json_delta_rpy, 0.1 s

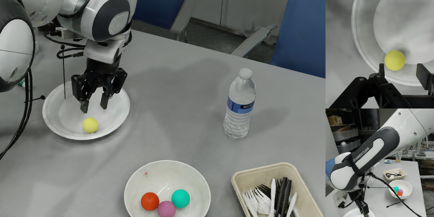R 606 246 76, -30 9 -95, 91 -26 -31, 53. Camera 105 -353 835, 56 43 -71, 61 -79 0

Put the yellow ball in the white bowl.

{"arm": {"position": {"x": 0.4, "y": 0.0, "z": 0.2}}}
